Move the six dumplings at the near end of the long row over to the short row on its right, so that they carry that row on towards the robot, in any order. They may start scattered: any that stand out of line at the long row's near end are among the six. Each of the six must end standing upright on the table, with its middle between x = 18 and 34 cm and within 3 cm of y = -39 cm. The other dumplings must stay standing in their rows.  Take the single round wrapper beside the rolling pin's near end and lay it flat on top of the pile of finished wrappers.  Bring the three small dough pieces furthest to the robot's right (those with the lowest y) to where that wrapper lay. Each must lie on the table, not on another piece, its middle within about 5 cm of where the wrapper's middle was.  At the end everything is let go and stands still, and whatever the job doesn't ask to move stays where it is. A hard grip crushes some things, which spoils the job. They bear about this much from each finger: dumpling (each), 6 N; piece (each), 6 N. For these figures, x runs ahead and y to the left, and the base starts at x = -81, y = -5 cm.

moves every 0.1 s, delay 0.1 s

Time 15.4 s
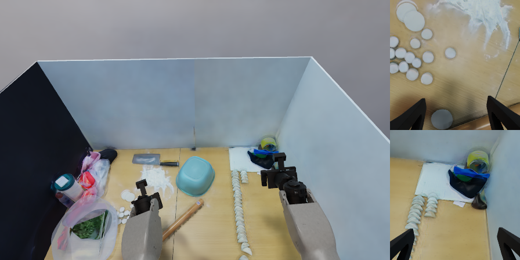C546 R584677362507562578599486503089e579647211 L447711337484590539592499540063e475647210 E500547

L501521482492492496500
L505522481492492495500e503498502
L510523480491490493500e508497504
L508518485493492494500
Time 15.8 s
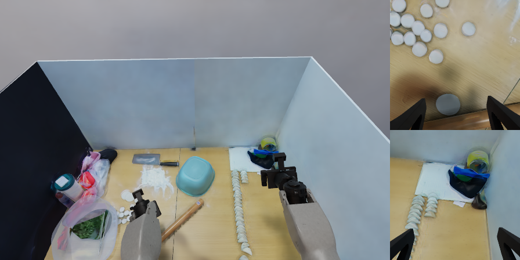C546 R584677362507562578599486503089e579647211 L446721329485596526585499552063e475647211 E500547

L506517487494493496500
L507515488494494496500e501498503
L509513489495494496500e496499502
L505511491496496497500
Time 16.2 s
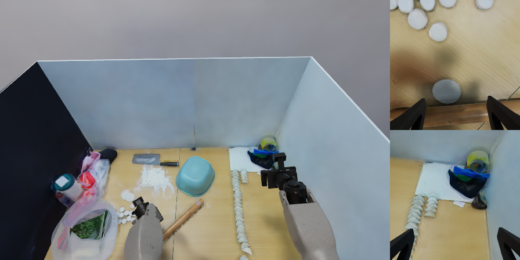C546 R584677362507562578599486503089e579647211 L449728323490598515580498561063e478646213 E500547

L497506493497497500500
L499505495498497499500
L503504496498497498500e489500499
L505505496498497498500e487500499
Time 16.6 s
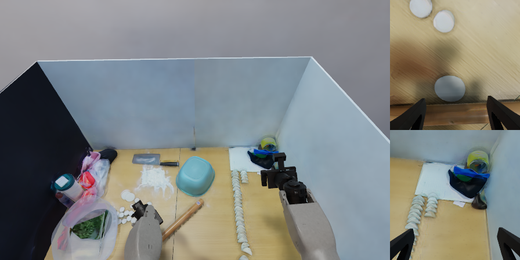C546 R584677362507562578599486503089e579647211 L448731320491599511576500564063e477646213 E500547

L500505496498499499500
L491506493497497500500
L497504495
L502501498e488500498
